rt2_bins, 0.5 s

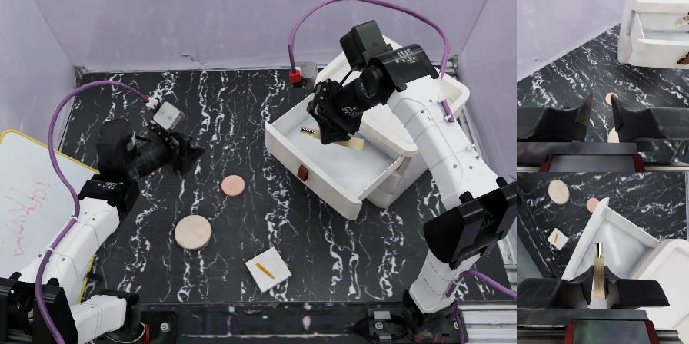R 320 -114 262, 18 55 -81, 95 -32 -1, 21. L 340 159 206, 70 -67 -26, -69 -73 0, 40. Camera -180 0 950, 51 2 -86, 0 -100 -3

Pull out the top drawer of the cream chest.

0 128 128 94 128 129 128 255 151 181 127 127 128 129 144
